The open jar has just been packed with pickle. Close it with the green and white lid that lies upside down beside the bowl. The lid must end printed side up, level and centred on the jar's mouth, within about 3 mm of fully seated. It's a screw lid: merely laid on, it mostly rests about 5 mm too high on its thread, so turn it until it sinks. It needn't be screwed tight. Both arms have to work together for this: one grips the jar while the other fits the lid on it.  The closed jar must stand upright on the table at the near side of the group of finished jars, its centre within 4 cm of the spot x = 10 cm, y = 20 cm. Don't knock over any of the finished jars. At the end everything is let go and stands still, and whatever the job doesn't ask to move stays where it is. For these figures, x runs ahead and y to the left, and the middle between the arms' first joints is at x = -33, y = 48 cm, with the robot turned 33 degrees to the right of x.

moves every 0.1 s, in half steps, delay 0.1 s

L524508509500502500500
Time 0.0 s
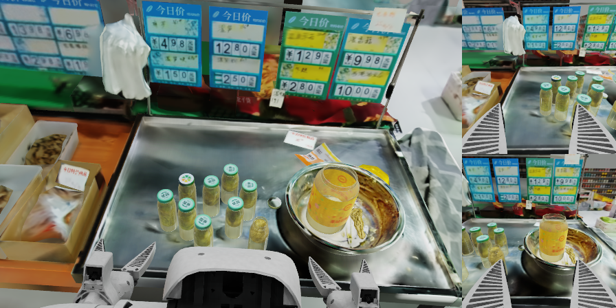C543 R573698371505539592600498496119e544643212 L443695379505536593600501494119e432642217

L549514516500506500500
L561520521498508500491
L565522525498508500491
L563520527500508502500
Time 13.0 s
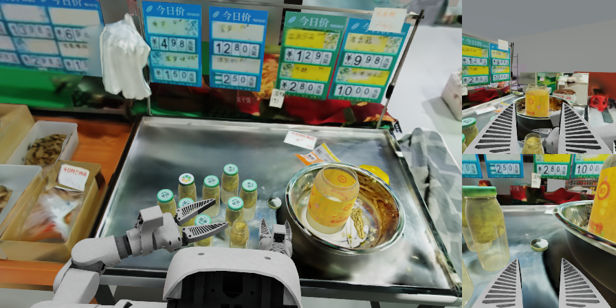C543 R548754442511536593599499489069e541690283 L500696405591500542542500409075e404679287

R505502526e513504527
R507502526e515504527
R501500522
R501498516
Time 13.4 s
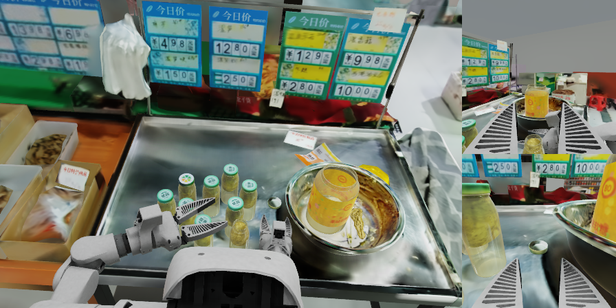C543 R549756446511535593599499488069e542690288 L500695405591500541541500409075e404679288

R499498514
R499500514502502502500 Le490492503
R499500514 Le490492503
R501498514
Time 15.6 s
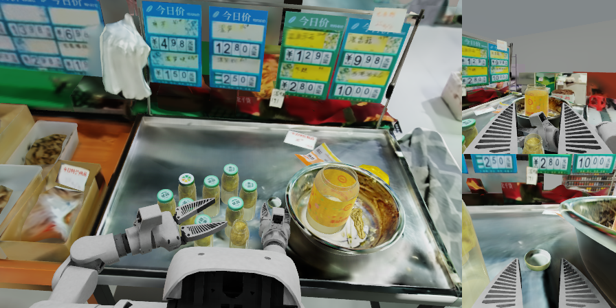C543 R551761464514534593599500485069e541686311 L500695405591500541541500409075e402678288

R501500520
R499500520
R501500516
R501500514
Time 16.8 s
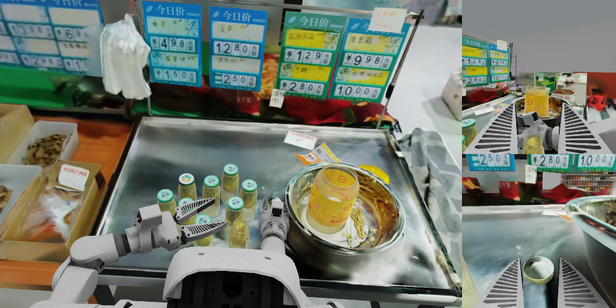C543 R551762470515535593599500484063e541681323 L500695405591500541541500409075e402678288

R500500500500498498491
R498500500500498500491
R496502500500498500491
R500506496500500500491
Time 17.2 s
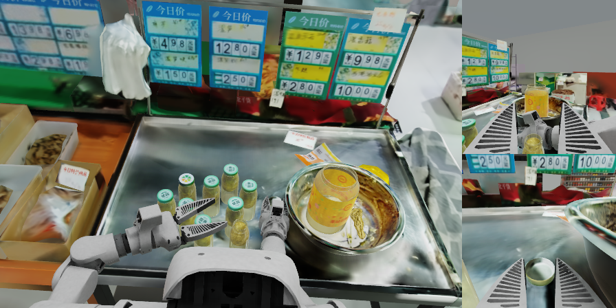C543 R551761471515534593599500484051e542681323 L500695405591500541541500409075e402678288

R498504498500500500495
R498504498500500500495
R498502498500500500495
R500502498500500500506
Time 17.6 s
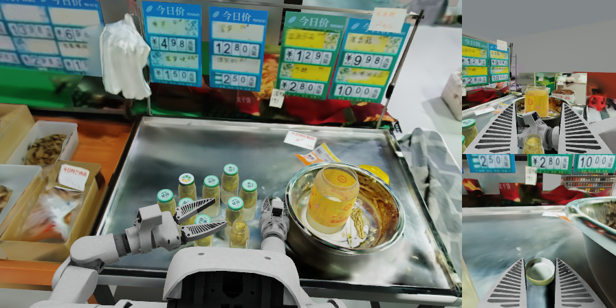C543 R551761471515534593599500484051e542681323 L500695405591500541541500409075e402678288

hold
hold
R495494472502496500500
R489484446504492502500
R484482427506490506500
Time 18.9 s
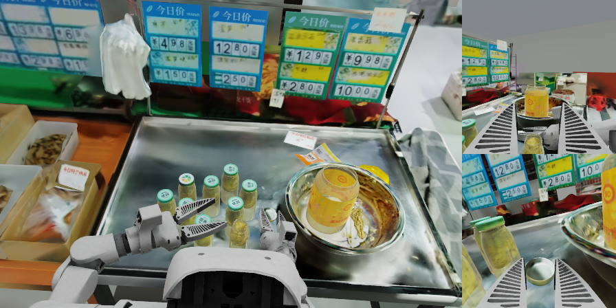C543 R542745445493524597596527500051e550692283 L500695405591500541541500409075e402678288

R484450457502490536500
R484448461500490534500
R484446463500488534500
R482444465500488534500
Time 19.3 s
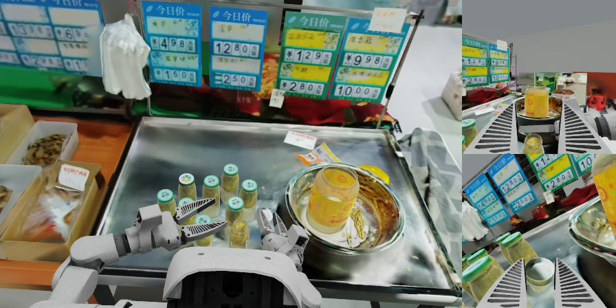C543 R537735437480519596585552507051e551691273 L500695405591500541541500409075e402678288

R482446467498488534500
R478446469496488534500
R479444471496488534500
R476446469496486532500
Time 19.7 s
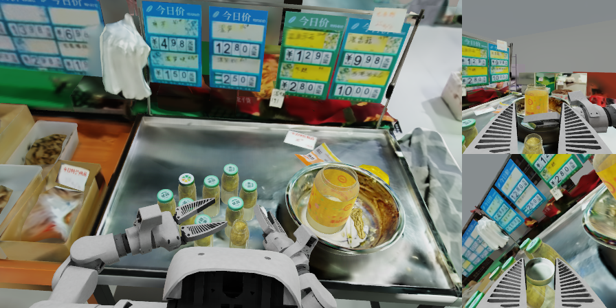C543 R532724430468515593568572512051e554691268 L500695405591500541541500409075e402678288

R474448469494486532500
R472450469492486532500e498498496
R471452471492486532500
R469450472492486532500
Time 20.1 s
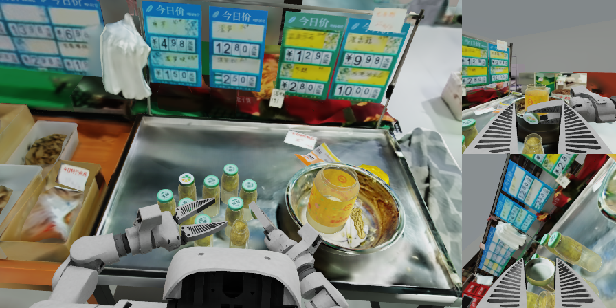C543 R526714424455510589547587514051e555690266 L500695405591500541541500409075e402678288

R471452471490486533500
R471456471488484531500
R469456472487484529500
R469454474487484529500
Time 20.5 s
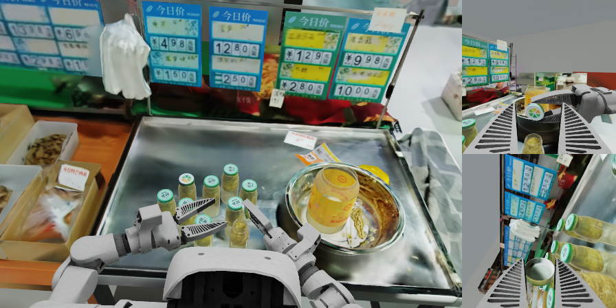C543 R519705417444505582524597510051e555691267 L500695405591500541541500409075e402678288

R469454476487486529500
R473460479487486525500
R477466481487488523500
R492482492495494512500
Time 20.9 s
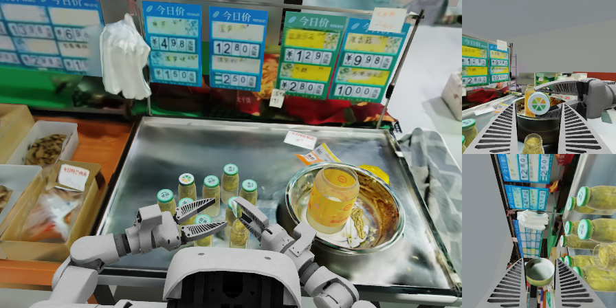C543 R511697412434501575503600501051e554691269 L500695405591500541541500409075e402678288

R502494502
R508498506
R508498506
R508500506
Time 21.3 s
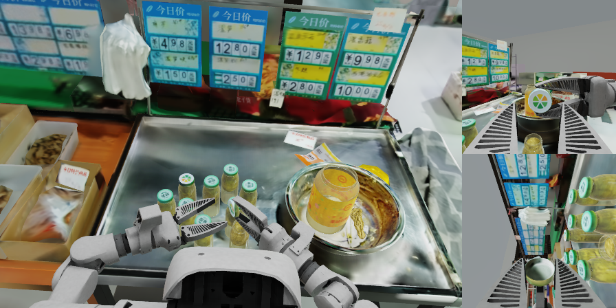C543 R510695411433499574499600500051e554691270 L500695405591500541541500409075e402678288

R508500506
R504500502
hold
hold
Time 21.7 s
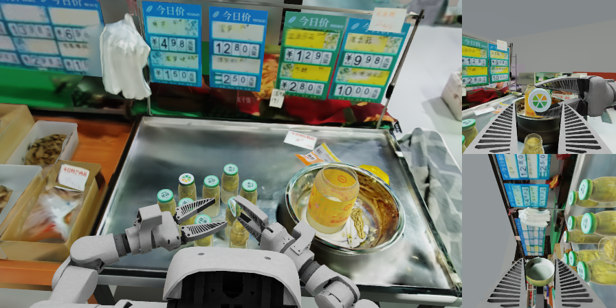C543 R511695411433499574499600500051e554691271 L500695405591500541541500409075e403678289

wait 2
L516500505500502500500
L531500512500504500500
L535500518
L531500516500502502500
L525502513
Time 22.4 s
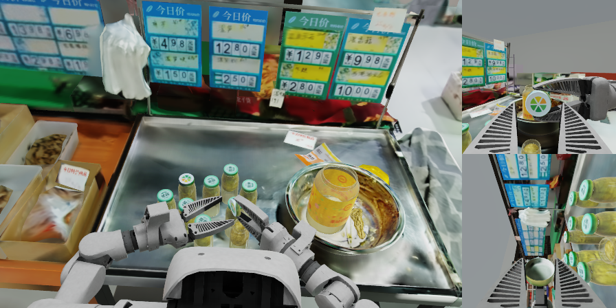C543 R511695411433499574500600500051e554691271 L505695406592500539539500408075e404679292

L519502511
L514504509
L514504507
L512504507
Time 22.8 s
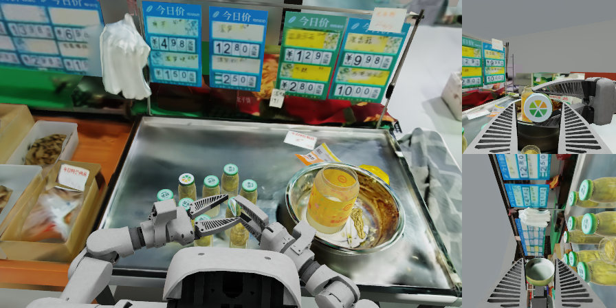C543 R511695411433499574500600500051e554691271 L509695408592500538538500408075e405680295

L512502507
L510504507
L512504507
L508504506
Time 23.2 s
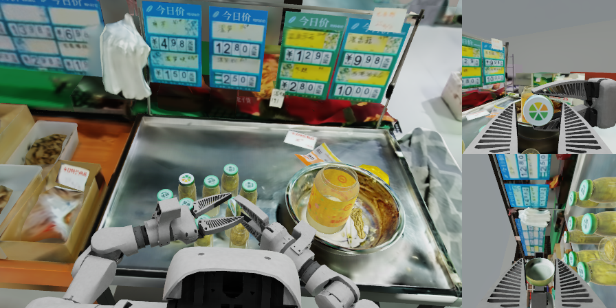C543 R511695411433499574500600500051e554691270 L511695409592500538538500408075e406681296

L502502502500500500495
L500504502500500502495
L500502500500500502491
L502502500500502500491
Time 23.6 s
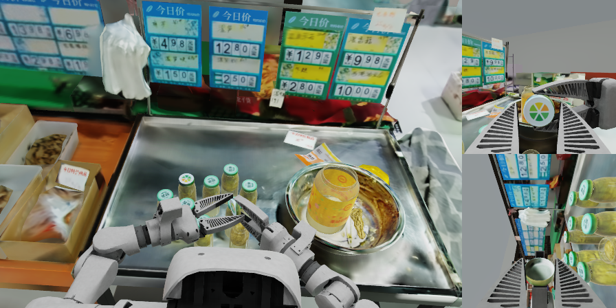C543 R511695411433499574500600500051e554691270 L512695410592500538538500408068e407681296

L502502500500502500491
L500502500500500500491
L500500500500500500491
L500500500500500500491
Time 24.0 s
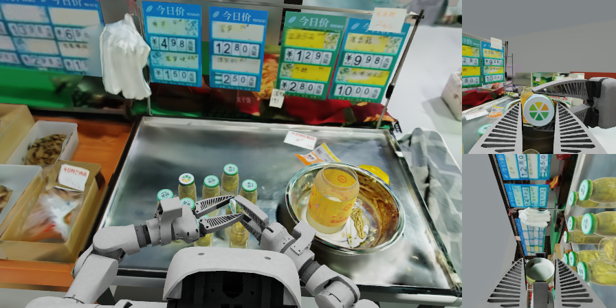C543 R511695411433499574500600500051e554691270 L512695409593500538538500407054e407681297

L500500500500500500491
L500500500500500500495
L500500500500500500495
L500500500500500500495
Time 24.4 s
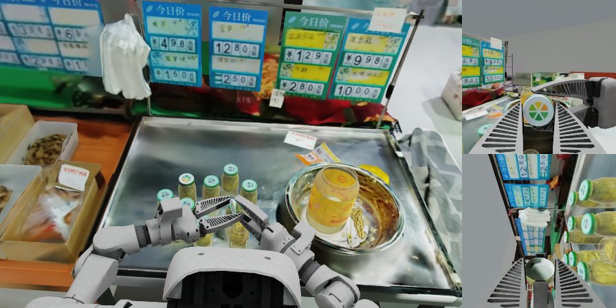C543 R511695411433499574500600500051e554691270 L512695409593500538538500407053e407681297

L500500500500500500506
hold
hold
R500500500500500500527
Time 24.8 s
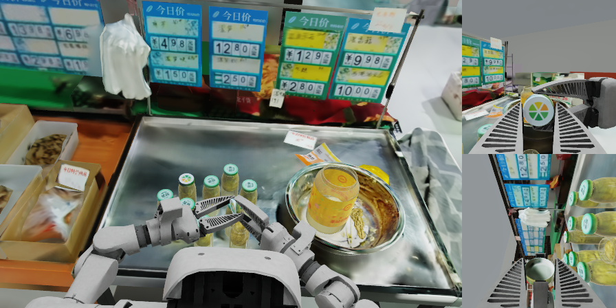C543 R511695411433499574500600500051e554691270 L512695409593500538538500407053e407681297

R500500500500500500527
R500500500500500500517
hold
hold
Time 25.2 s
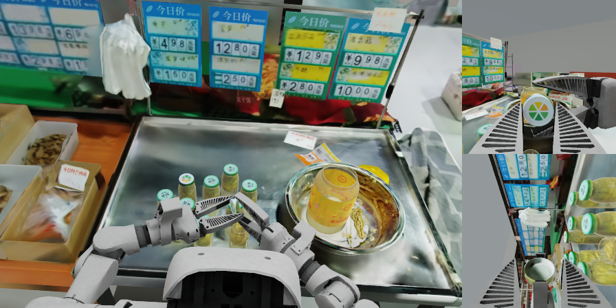C543 R511695411433499574500600500077e554691270 L512695409593500538538500407053e407681297

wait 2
R521502485500500498500
R542502468502502496500
R550508453505504490500 L500502504496500506500
R549516447509504482500 L502502508491500512500
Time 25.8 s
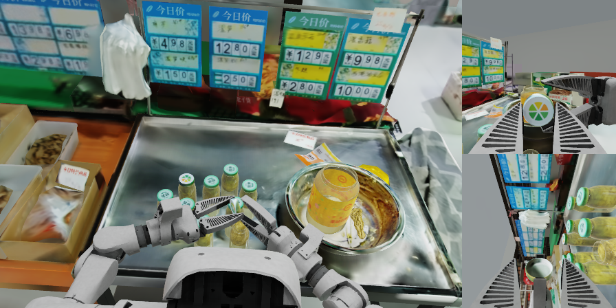C543 R517695408434500575502600502077e557691267 L512696410593501538538499407053e407681297

R540520456507504482500 L502500508491502512500
R530522466511504477500 L505500510487502519500
R527526475515508471500 L505502516479502527500
R521526481516510467500 L507500516478504531500
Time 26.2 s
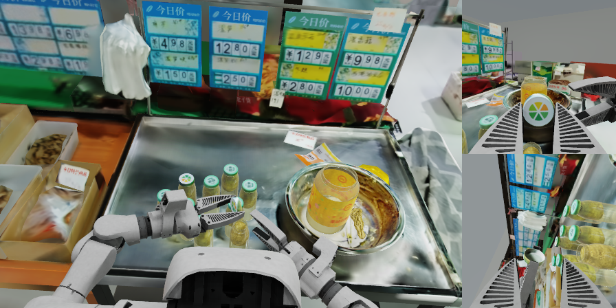C543 R524699400437504578518598509077e560688257 L513697412592515537538495408053e403677301

R511524483516508467500 L509498516478504531500
R501522488514506469500 L509496516478504531500
R500522492514508469500 L507494518478504531500
R496520496514508467500 L505492518482504531500
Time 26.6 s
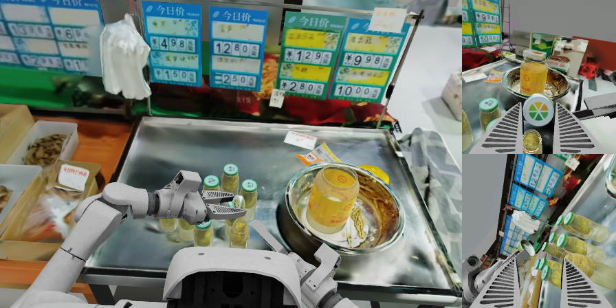C543 R527705397443510582541589518077e559684248 L514699414586541530537487408053e400670316

R496518498514506467500 L503490518484504531500
R494516502514506467505 L503492516486504531500
R492518502514504465505 L501492518487502529500
R492516504512504465505 L499492516491502528500
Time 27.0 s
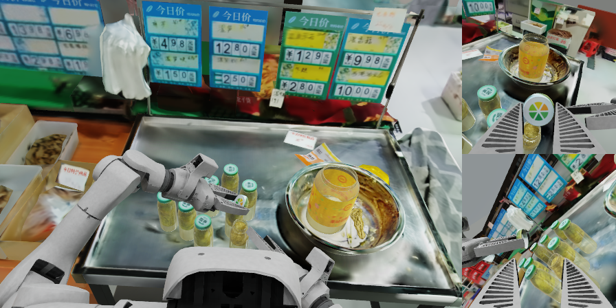C543 R526710397450515585563574524079e557681242 L516701415576562520538484409053e403660336

R492516504512504465500 L501492514491504526500
R490516506512504465500 L501494512493504526500
R488516507510504465500 L499494514493502526500
R488516509510504465500 L485490523497502528500
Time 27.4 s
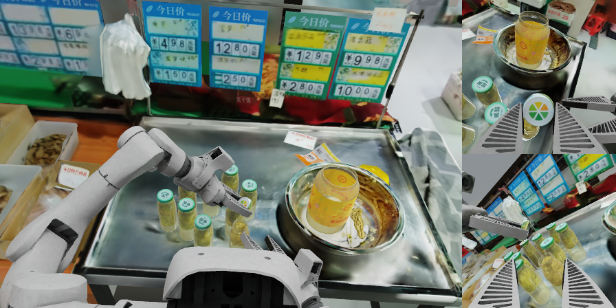C543 R525714398456520588580553527083e557679240 L518703414563577512537484409053e408645352

R488514509510502463500 L484482531499502528500
R489516511508502464506 L493484522499502526500
R487512513508502464506 L499482520501504526500
R485508515508500464505 L501486514499506526500
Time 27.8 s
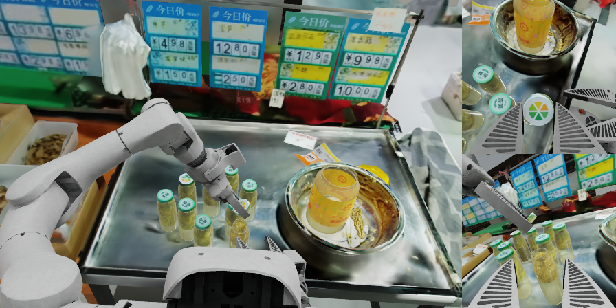C543 R523719399464526590592528528086e558678239 L516706415546588507538488408053e414622364

R485508515506498468500 L503486510499506526500
R488506509505498480500 L505484510501504516500e555422519
R490506508503500482500 L506486508501504518500
R490508508503500482500 L506496504499506524500
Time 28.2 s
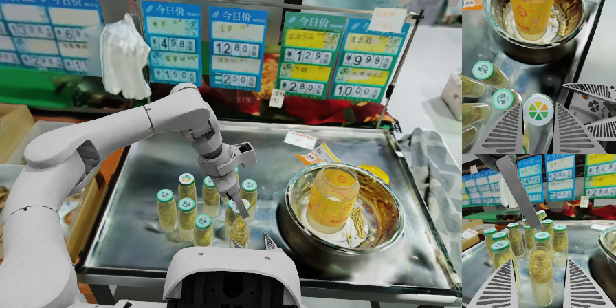C543 R521721401470530591595508529089e560679240 L515706416532595505536493407053e427605370

R490504506501500486500 L510496495497506520500
R494502504502500492500 L510494497497506520500
R494500502 L504502494497506524500e606442495
R496498500 L508496500499506524500
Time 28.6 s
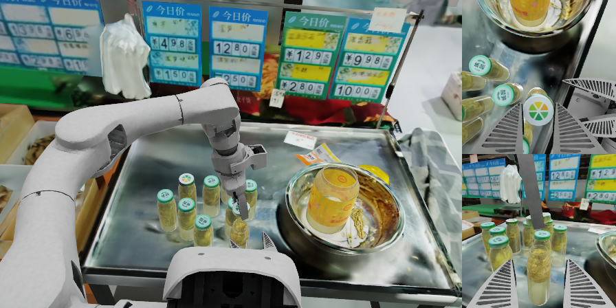C543 R520722402472531591596500529089e560680241 L514708415515599501533496406053e443596371

R494496502 L516490501499506520500
R496494502 L510498501499506520500
R496494502 L508498500501504512500
R496496502 L510494499e531484488
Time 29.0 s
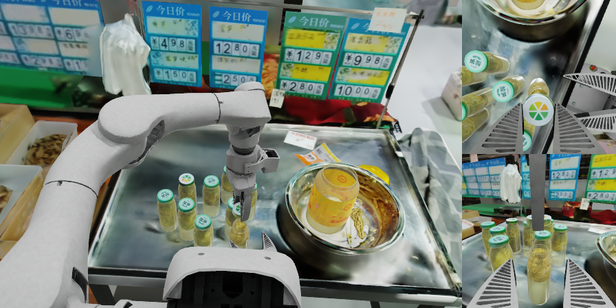C543 R520722402472531591596500529089e560680241 L515708415501600500530499405053e462590369

R496498500 Le514488493
L504494504
L504498502
L504498500
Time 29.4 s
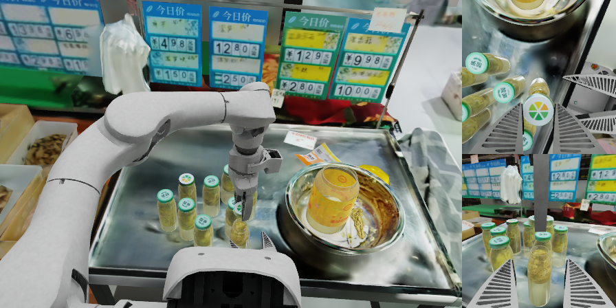C543 R519722402472531591596500529089e560680241 L516708415500600501530501404053e465588367

hold
hold
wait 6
R499522510 L500500498498500500490
R495544518
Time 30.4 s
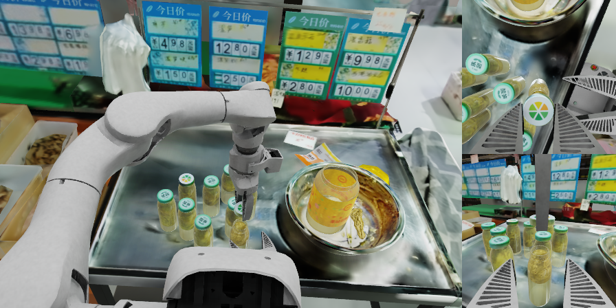C543 R519723402472531591596500529089e560680242 L516708415500600500530500405052e465588367

R492556530 L498510504
R490558537 L498522504e516496495
R492554538 L498530502e520496493
R490546541 L506520506
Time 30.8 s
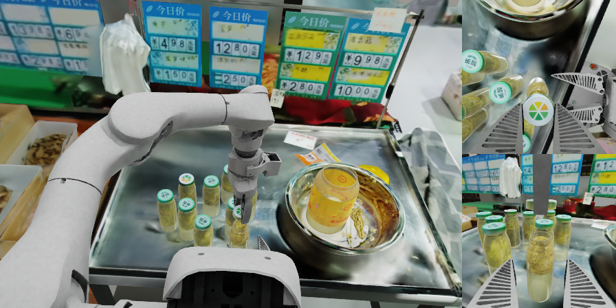C543 R518735407472531591596499529089e559684248 L515711415500600499530499405052e466588367

R490536541 L504520502
R492526536 L500522496
R494520530 L500522494e516498495
R495512520 L500516496e518492491
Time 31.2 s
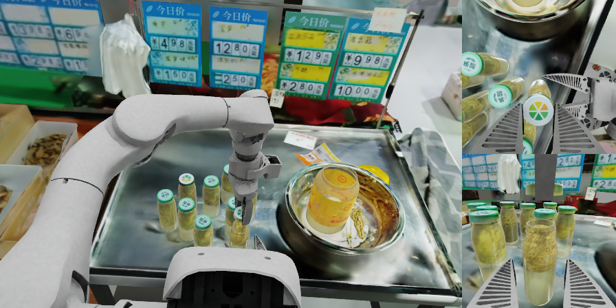C543 R516743413472531591596499529089e557687256 L515715415500600500530500405052e468589367

R495506518 L506506504
R493504518 L502508502
R493504518 L500514498
R495504516 L500514496e514498493
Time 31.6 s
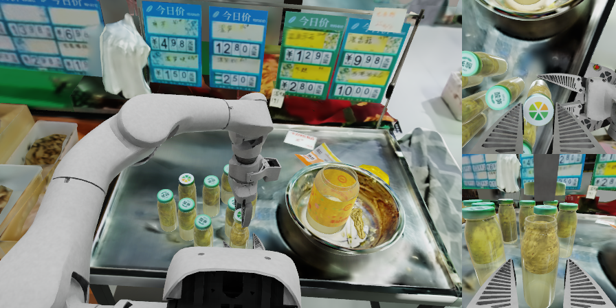C543 R515745416472531591596499529089e555689259 L516717416500600500530500404052e470588366

R497502514 L500514496e516496493
R497502512 L504504504
R497502512 L502506502
R497502512 L500508500
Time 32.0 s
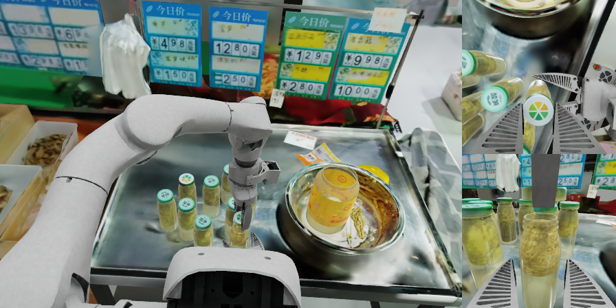C543 R515746418472531591596499529089e555689262 L516719415500600500530500404052e472589365

R497498510 L500508498
R496496506500500502491 L500506496e510496495
R498498502500500502491 L500504496e510496495
R498498502498500502483 L504496502
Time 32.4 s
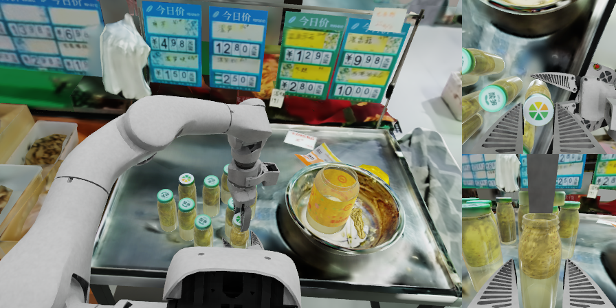C543 R514747420472531591596499529082e555690263 L515720415500600500530500405052e473589365

R498498502498500502483
R498500502500500502483 L496502500
R500500502500500502483 L496502498
R500500500500500502491
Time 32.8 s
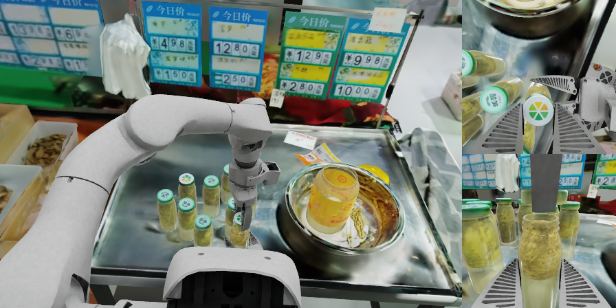C543 R514746420472531591596500529071e555690263 L516720415500600500530500404052e473589365

R500500500500500500491
R502500500500500500491
hold
hold
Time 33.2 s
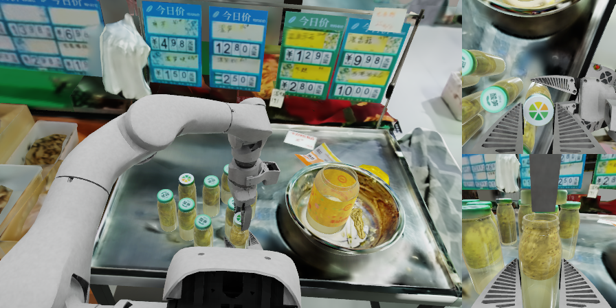C543 R514746420472531591596500530071e555690263 L516720415500600500530500405052e473589365

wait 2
L496510500500500500506
L494518502
L494522498
L496520498
L498518500
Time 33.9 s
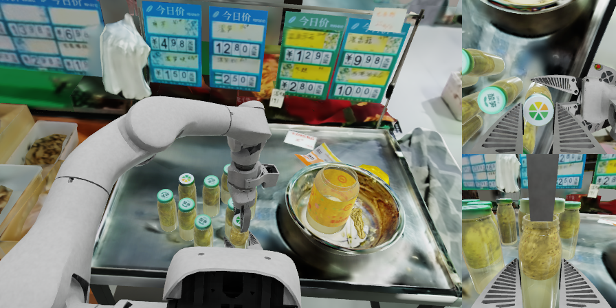C543 R514746420472531591596500530071e555690263 L515722415500600500529500404052e473590365

L498516500
L498512502
L498508502502508500500
L500506500500516500500
